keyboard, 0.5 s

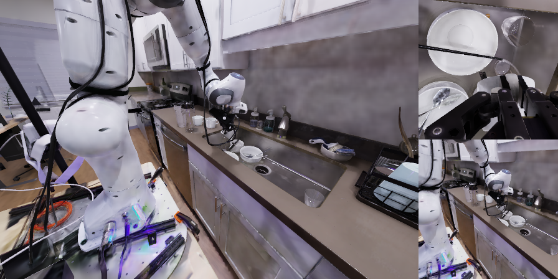R 95 333 761, -9 93 36, -64 -33 69, 13. Camera 412, -1 45 89, 100 1 0

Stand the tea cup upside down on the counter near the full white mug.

> a41 f7 w40 i9 q16 l9 x13
